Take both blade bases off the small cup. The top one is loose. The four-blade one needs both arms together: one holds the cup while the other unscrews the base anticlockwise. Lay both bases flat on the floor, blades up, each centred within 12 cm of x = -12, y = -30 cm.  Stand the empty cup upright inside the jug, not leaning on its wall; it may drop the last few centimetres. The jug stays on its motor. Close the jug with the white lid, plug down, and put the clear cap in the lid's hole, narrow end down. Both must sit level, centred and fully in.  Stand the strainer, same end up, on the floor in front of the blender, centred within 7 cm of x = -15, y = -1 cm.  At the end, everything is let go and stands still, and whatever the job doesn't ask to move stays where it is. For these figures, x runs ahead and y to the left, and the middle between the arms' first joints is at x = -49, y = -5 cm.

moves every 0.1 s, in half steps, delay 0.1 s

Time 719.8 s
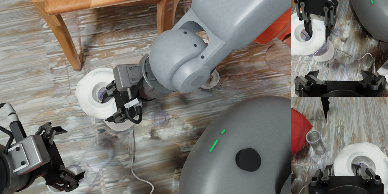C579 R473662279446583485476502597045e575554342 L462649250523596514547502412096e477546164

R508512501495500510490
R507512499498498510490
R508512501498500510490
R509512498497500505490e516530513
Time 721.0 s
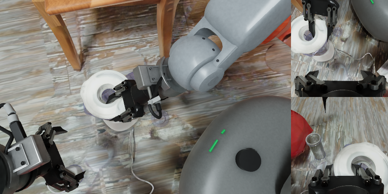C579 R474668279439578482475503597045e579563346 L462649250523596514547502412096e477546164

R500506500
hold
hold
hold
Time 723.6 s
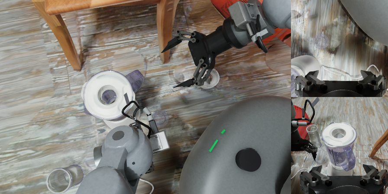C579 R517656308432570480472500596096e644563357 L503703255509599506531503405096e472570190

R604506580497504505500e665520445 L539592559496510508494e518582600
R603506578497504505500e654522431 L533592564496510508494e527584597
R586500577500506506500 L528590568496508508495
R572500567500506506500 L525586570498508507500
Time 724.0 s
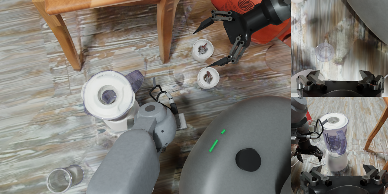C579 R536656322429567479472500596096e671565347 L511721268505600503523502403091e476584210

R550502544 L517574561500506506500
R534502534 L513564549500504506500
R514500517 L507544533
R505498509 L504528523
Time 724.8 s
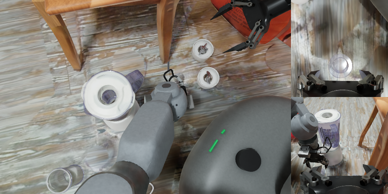C579 R544657328427566480473500596096e682566340 L515735280501600503519503402090e486597225

L500518497
L499532496
L496546495
L493554495
L495550494
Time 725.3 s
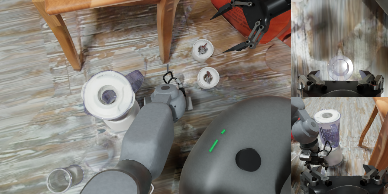C579 R544657329427566480473500596096e682566340 L515742280502600503519503402090e488601225

L496542495e519540492
L496528498e514532488
L500518497
L496506498498500501460
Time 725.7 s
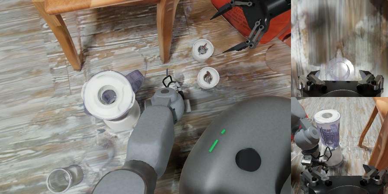C579 R544657329427566480473500596096e682566340 L515749280501600503519503402090e491607225

L496502498498500501460
L499502498499500498460
L497502497499500498460
L497502497500500500460
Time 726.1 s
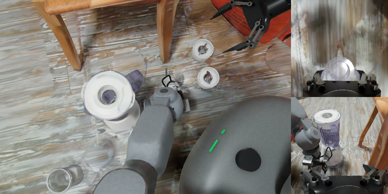C579 R544657329427566480473500596096e682566340 L515749280502600503519502402069e491607225

L497502497498500501460
hold
hold
hold
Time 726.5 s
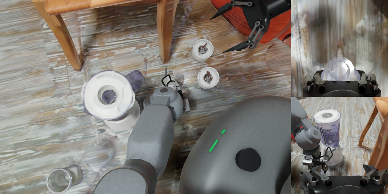C579 R544657329427566480473500596096e682566340 L515749280501600502519502402069e491607225

hold
L500480497
L499458498
L497420505502502499490
L499396511
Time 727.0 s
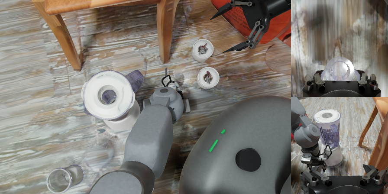C579 R544657329427566480473500596096e682566340 L513742278501600501519501402069e487602223

L499378511503504500490e456434469
L503370510502508499490e459432467
L503366510503508497490
L498364513504506499490
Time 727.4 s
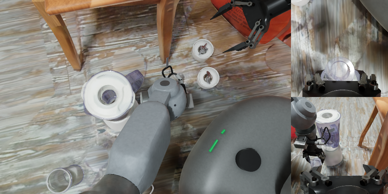C579 R544657329427566480473500596096e682566340 L512717279501600501516501401069e480588217

L499364508502506499490
L499364508502506499490
L496364511503506500490
L495366507503506500490
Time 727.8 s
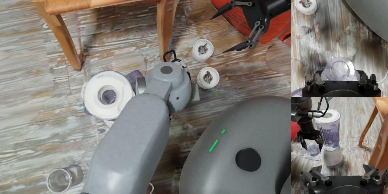C579 R544657329427566480473500596096e682566340 L510691279501600501513501401069e475572212

L496366508503508500490
L496366508502508499490e494434468
L485374510502506499490e497438469
L475384513503506500490
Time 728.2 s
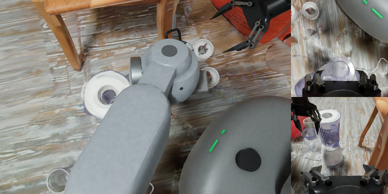C579 R544657329427566480473500596096e682566340 L508665280502600501508501400069e473558207

L443410516503506500490
L423434520503506500490
L393462522e503466485
L384474527501502502490e505470496
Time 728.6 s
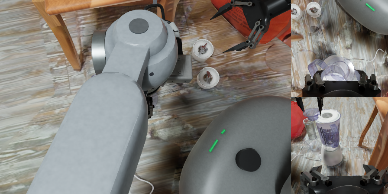C579 R544657329427566480473500596096e682566340 L494652283503600502504502400069e473551203

L393494525501502502490
L415508520
L447522511501502502490
L470526507e503496516
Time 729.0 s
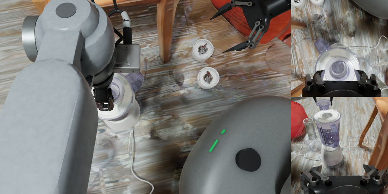C579 R544657329427566480473500596096e682566340 L476653286502600502502502400069e474549203

L492516506e503490513
L495500504
L500492506
L501492507
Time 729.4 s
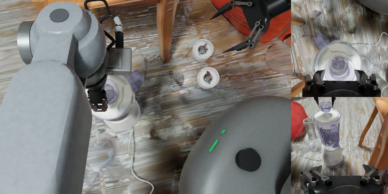C579 R544657329427566480473500596096e682566340 L475656286501600502502502400069e474549204

L502494506
L502494506
L501496504
L503498503
hold
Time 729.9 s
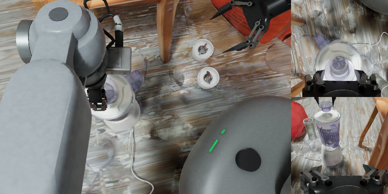C579 R544657329427566480473500596096e682566340 L475656287501600502502502400069e474549204

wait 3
L500508500
L500514500
L502526499
L499534498
L497534497e502504514
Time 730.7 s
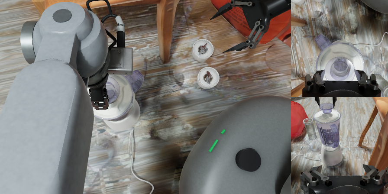C579 R544657329427566480473500596096e682566340 L475659288502600503501503400069e474549205

L496532495e503502513
L496524495
L497520497
L499518496
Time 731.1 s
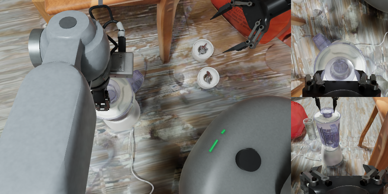C579 R544657329427566480473500596096e682566340 L475663288502600503502503400069e474550207

L499514496
L497508497497500500518
L497506497497500500518
L496504495500500500515
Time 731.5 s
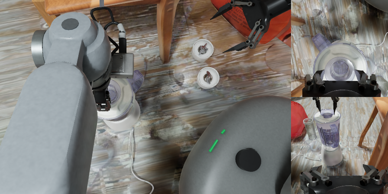C579 R544657329427566480473500596096e682566340 L475665288502600503501503400082e474551208

L498506494500500500505
L499506496
L500504497
hold
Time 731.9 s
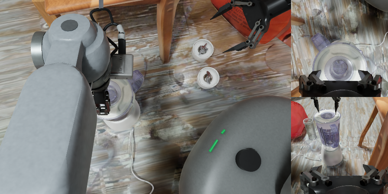C579 R544657329427566480473500596096e682566340 L475665287502600503501502400086e474551207

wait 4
L497484497
L495470494
L478462477500496500500
L468466462
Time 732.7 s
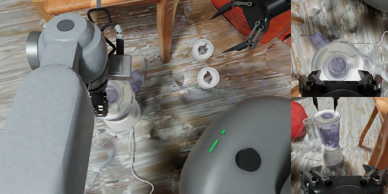C579 R544657329427566480473500596096e682566340 L473661285502600502502502400086e474550203

L449482436500494500500
L436498421500492500500
L430512410500490500500
L431516412500492500500
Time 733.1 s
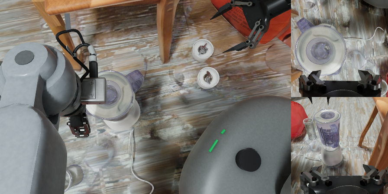C579 R544657329427566480473500596096e682566340 L461660270502600502507502400086e473549191

L439534418500492500511
L441548424500492500511
L448568423500492500508
L451576423500492500500e499546456
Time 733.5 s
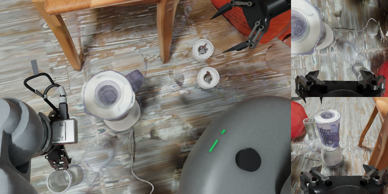C579 R544657329427566480473500596096e682566340 L449670254501600503512503401096e473553179

L454582424499492498500e502548462
L454580427500492500500
L452576431500494500500
L454576427500494500500
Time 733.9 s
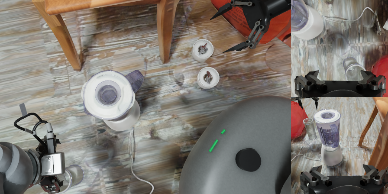C579 R544657329427566480473500596096e682566340 L440686239502600503516502401096e473561173

L457566437498494501500
L464556444498494501500
L474536467e502528493
L482524476e504522492
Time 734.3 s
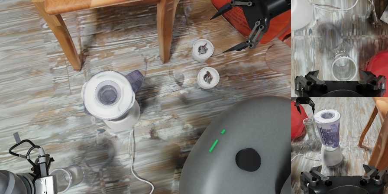C579 R544657329427566480473500596096e682566340 L433698228501600502518502402096e473566171

L491508492
L496500501
L498498504
hold
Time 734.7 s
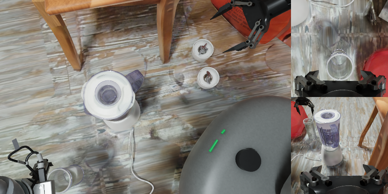C579 R544657329427566480473500596096e682566340 L432699227501600502519502402096e473568170

L497498503
L497498503
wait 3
L500512500
L499526498
L500542494
L500548494
L500550494
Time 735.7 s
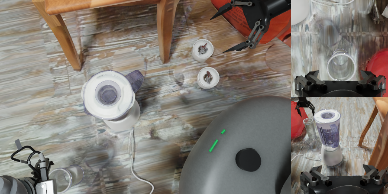C579 R544657329427566480473500596096e682566340 L432706227501600503519503402096e473571173

L500548494
L500540494
L500532494
L499520496
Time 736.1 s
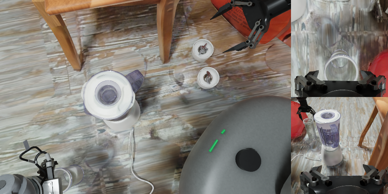C579 R544657329427566480473500596096e682566340 L432714226501600503519503402096e473575176

L500512497
L500506497499500498460
L503504497499500498460
L502502499500500500460e502508493
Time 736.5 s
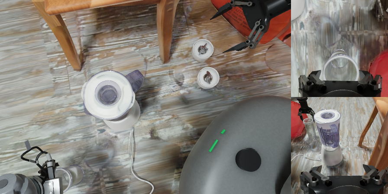C579 R544657329427566480473500596096e682566340 L432715226501600503519502402072e473577177

L503502497500500500460
L503502497499500498460
L503502497499500498460
hold
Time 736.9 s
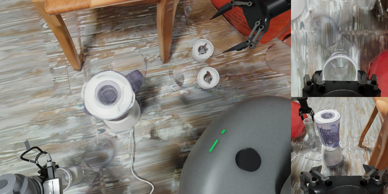C579 R544657329427566480473500596096e682566340 L431715226501600503519502402073e473577176

hold
hold
hold
hold
hold
